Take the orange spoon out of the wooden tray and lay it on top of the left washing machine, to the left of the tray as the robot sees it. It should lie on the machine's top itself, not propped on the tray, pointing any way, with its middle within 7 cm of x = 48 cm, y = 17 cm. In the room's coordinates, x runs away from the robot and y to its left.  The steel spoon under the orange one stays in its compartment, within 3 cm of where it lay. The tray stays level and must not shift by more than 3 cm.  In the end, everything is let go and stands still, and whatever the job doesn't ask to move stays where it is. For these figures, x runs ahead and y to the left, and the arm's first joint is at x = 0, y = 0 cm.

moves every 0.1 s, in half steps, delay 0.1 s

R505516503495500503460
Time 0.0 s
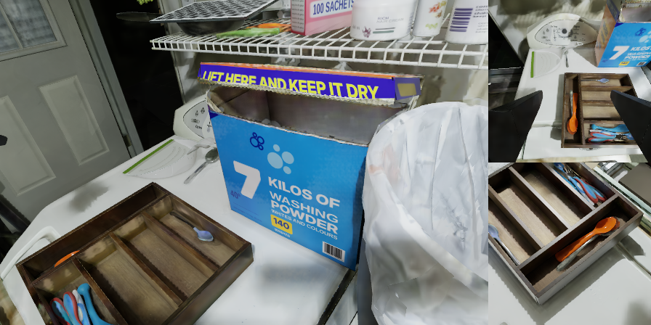C534 R407539341552564557575498434086

R509530506492500508460
R515552512486500513460
R521566516481502516480
R524584519477502519500
R526592519474502522500
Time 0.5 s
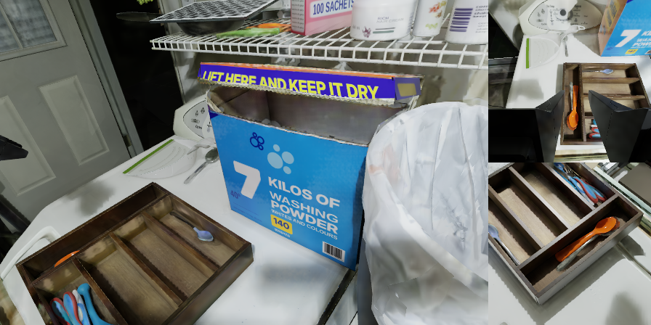C534 R410551344545574550575498434031

R530596520473502524500
R530596520473502524500
R529594522474502522500
R530596520474502522500
R526582519477502519500
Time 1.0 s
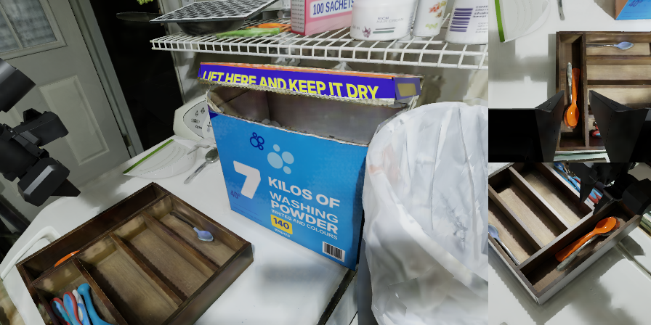C534 R418578349527593527575498433030

R521570516481500516500
R516548510487500511500
R513534507490500508500
R507514504
R501504502
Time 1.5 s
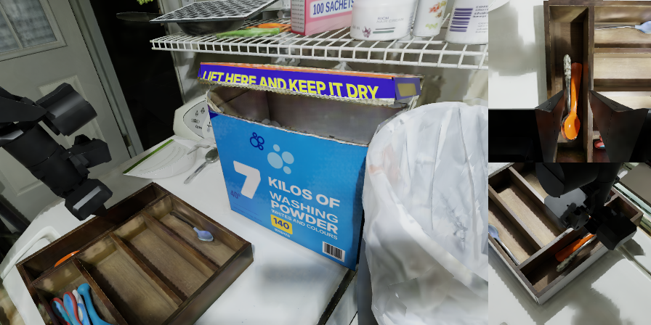C534 R421590352518597516574497433030

R502498500
hold
hold
hold
hold
R513506516499502498470
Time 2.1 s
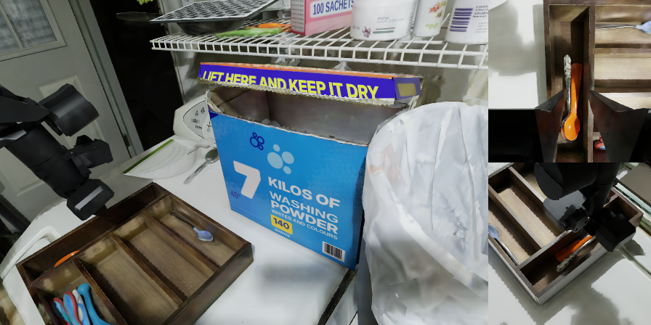C534 R421590352518597516574497433030

R522512528497502495470
R530530535491502496484
R534546536486502498500
R532556527490502499500
R526556521
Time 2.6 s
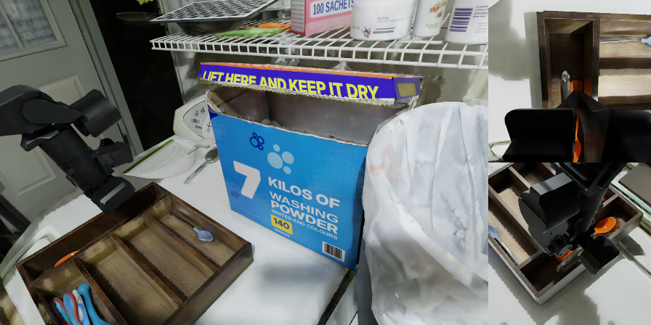C534 R427597359520597509574491433000

R520550511
R513540505
R505524503
R501518502
R500510502
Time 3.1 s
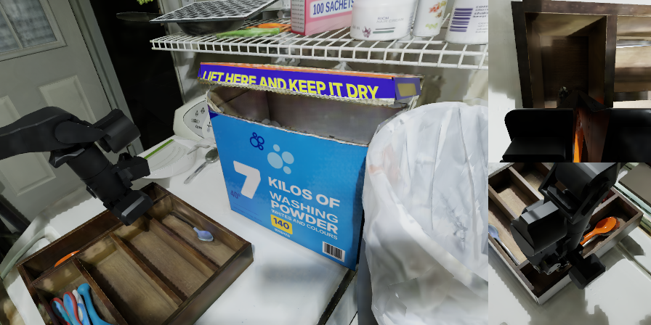C534 R431607361521597508573490432000

R498504501
R493502504506498508500
R489500510513496514500
R486500513516496517500
R484500513514494516500
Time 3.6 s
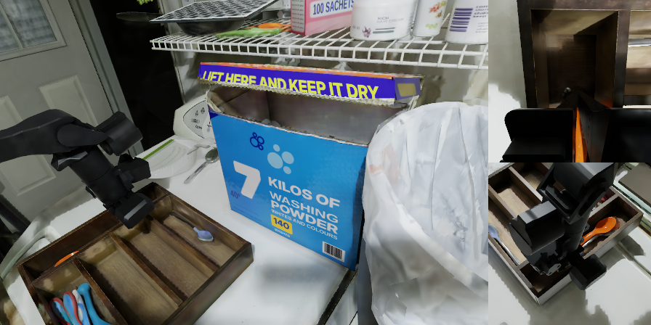C534 R429608362515598513574498433000

R484500513511496513500
R489500510510496511500
R495498505505498505500
hold
R500486494492502492500
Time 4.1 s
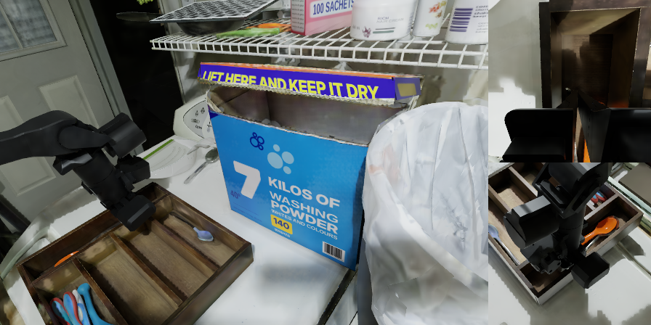C534 R427607365506597522576510435000

R500476484484506483500
R491474465470508482520
R480476449460508488520
R468488440459506491517
R463494435464504495500
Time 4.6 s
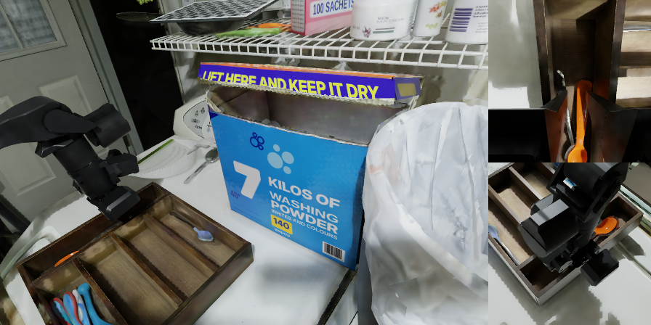C534 R424602357517599499573487433022

R469502451480502499500
R474504464491500502500
R488502482
R495502495
hold
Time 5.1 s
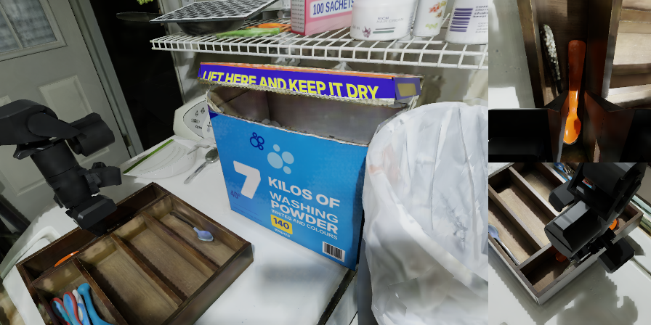C534 R418602348518597486572477435020

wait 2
R500504500503502505500
R498506501506504508500
R500508502506502508500
R500508500
R502508499
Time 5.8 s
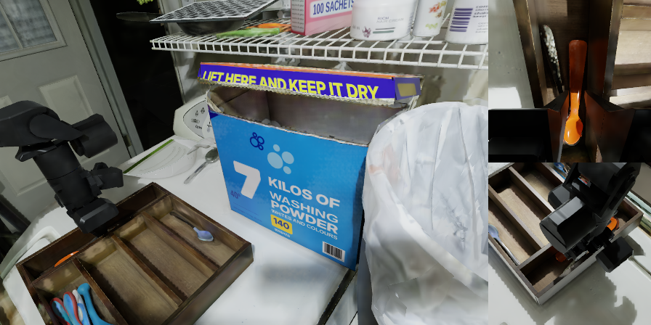C534 R418603348514598489572482433020

R500510500
R500508500
R500506498
R500508498
R500506500
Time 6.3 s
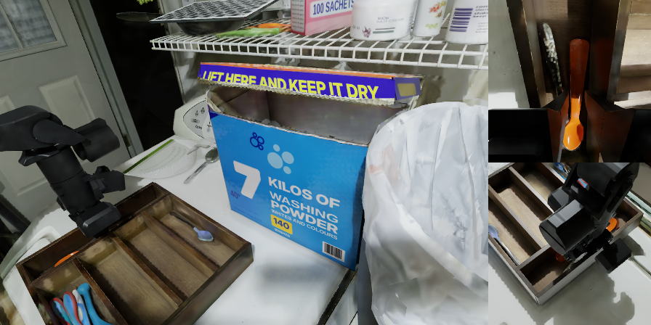C534 R418606348514598489572483433020

hold
hold
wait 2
R498500500505500505500
R498500501510500511500
R497502503506500508490
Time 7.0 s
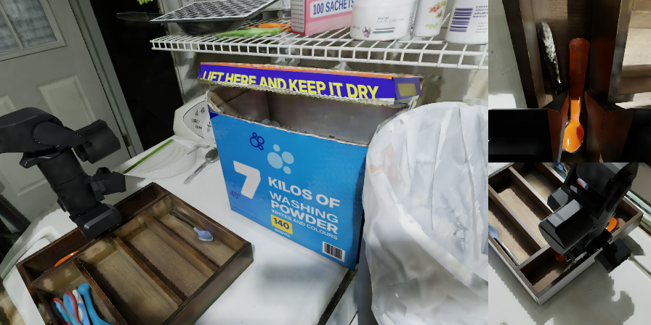C534 R418606348510599492572487432020

R501500502504500501490
hold
hold
hold
R498492501498500500506
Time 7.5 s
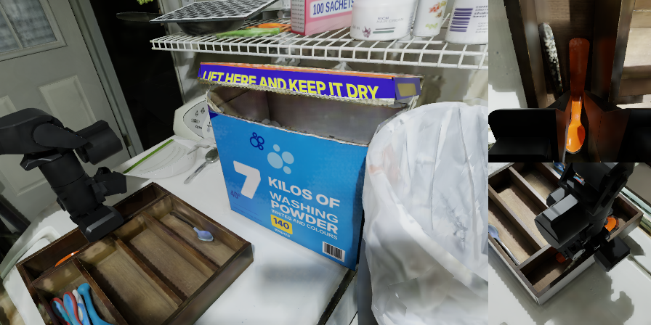C534 R418606348509599494573489432013

R496480501
R498472501502500499500
R500470502505500497500
R499468504505500495500
R498470501505500495500
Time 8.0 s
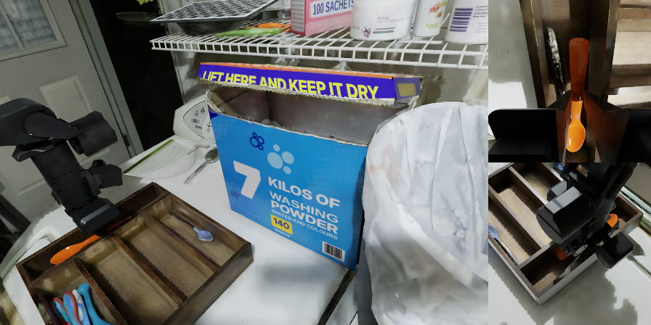C534 R418601348511599494573488432013

R498476501
R501476504505500495500
R498472508508500494500
R498470510508500492500
R499470510508500492500
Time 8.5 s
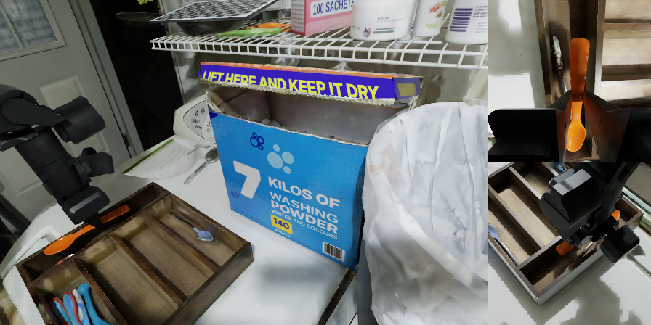C534 R417594349515599499572489432013

R498474508508500494500
R499486504
R500494500
R502500500
hold
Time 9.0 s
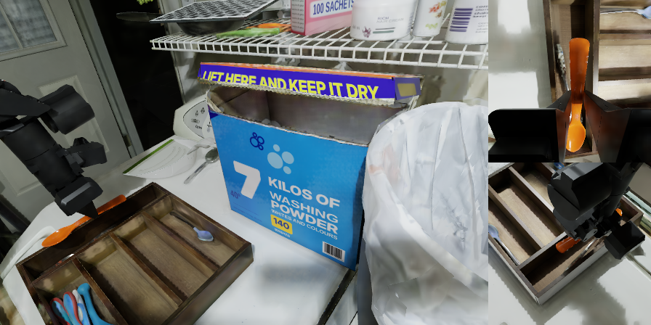C534 R417590351518598503572489431013

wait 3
R490498514
R483498527
R467498549503498497500
R460498560506496493500
R449504580508496494500
R446510591506496493500
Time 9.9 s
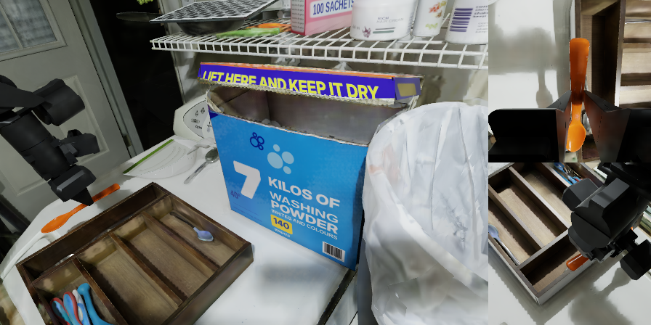C534 R408590363522597507573489433013

R445522595506496493500
R445532595508494494500
R461542579507496496500
R472546561505496497500
R486544540
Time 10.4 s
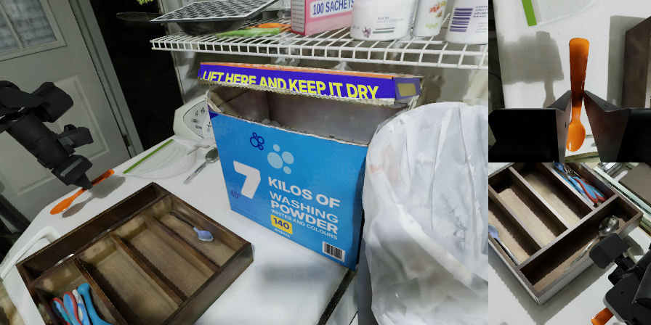C534 R397597383525596513575489435013

R494542525498498500500
R498534514
R502526507498498501500
R501514502497498503500
R502508500
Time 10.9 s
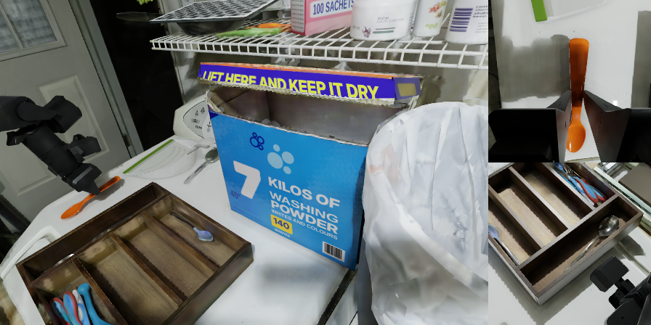C534 R395606388525596512576488436013

R502506500
hold
hold
hold
hold
R500500498498500501514
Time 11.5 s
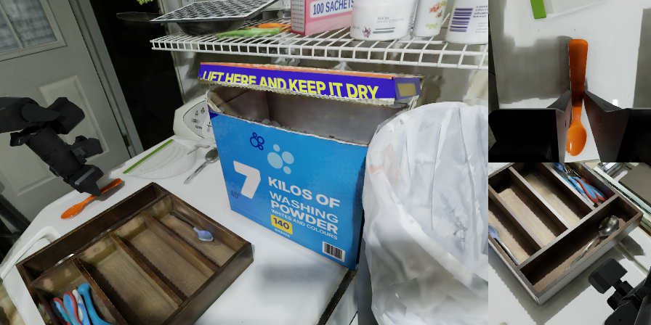C534 R396607388524596511576488436013

R500500500498500500513
R500500500500500500508
hold
hold
hold
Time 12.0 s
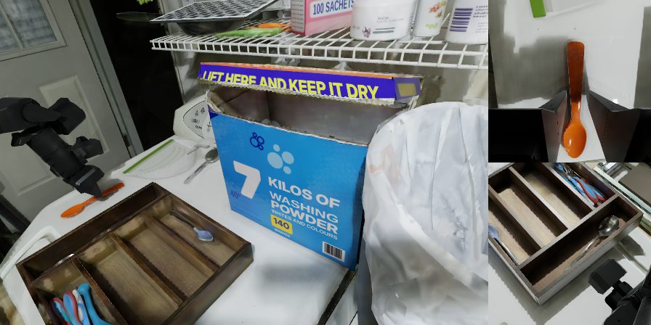C534 R396607388524597511576488436025

hold
R498488501503500497500
R496478501505500495500
R491456496509500496500
R487440493513500497500
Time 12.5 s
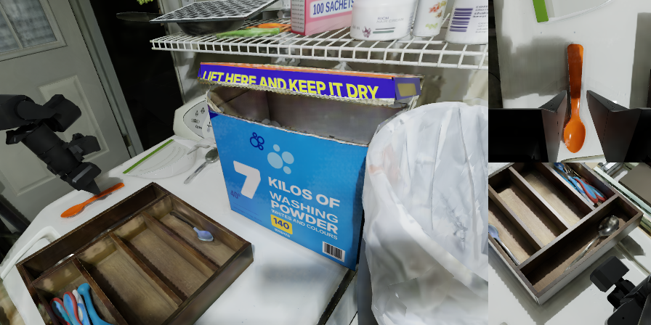C534 R395604388526596513576488437025

R480430489513498497500
R477430484511498499500
R479446486508498500500
R484460490506498501500
R493482494
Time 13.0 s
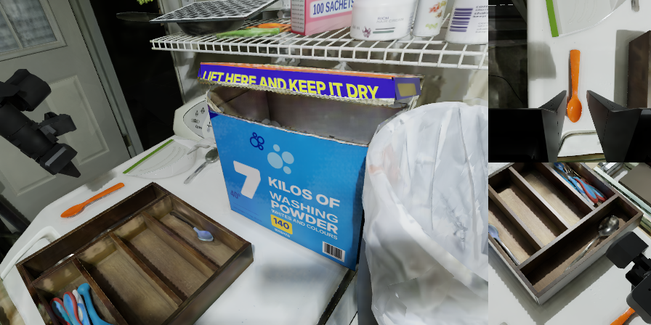C534 R391588385527594522577493437025

R499494498
hold
hold
hold
hold
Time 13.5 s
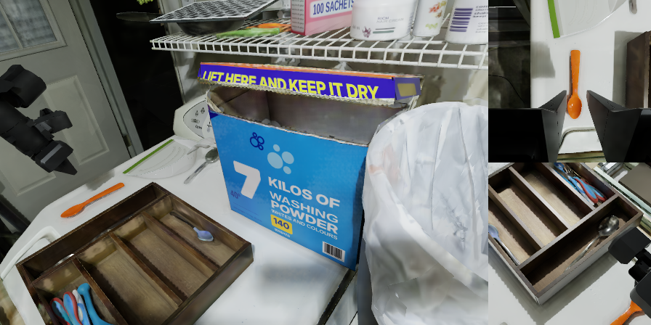C534 R390586385527594523577494437025

hold
hold
hold
hold
hold
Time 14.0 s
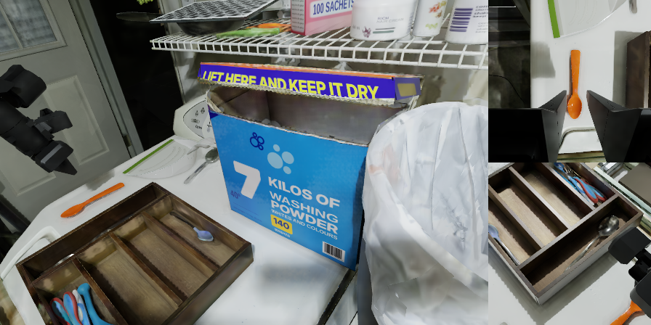C534 R390586385526594523577494437025

hold
hold
hold
hold
hold
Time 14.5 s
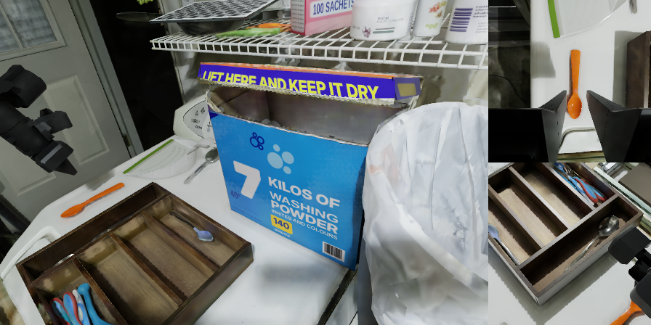C534 R390586385526594523577494437025

done
